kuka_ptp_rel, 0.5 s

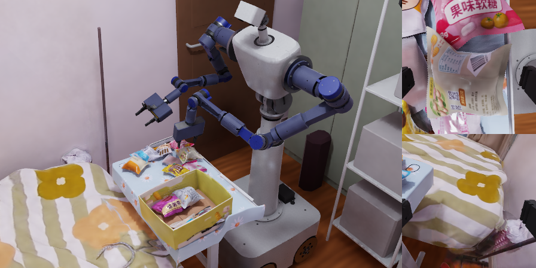R joints -111 67 109 -135 23 32 -10, 444 -437 125, 93 -1 -37, 11 -96 28, 82. L joints 27 121 -25 -61 -37 91 20, 343 -157 92, -3 -26 -96, -99 10 0, 82. Camera 1245 1294 1315, -46 -68 -56, -83 56 0

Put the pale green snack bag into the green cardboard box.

L: PTP_REL {A1 2.58, A2 -2.37, A3 0.05, A4 -1.97, A5 0.48, A6 -3.99, A7 1.17}
L: GRIP(71.3)
